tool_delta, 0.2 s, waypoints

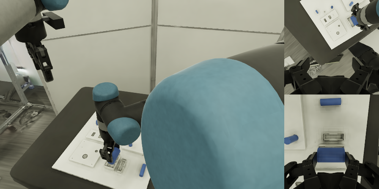R -110 623 468, -1 100 1, -32 0 -95, 55. L -295 298 510, -1 100 -1, 63 0 -78, 85. Camera 700, 0 60 80, 100 0 0

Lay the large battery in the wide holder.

R493501507500501499460 L500500500500500500500
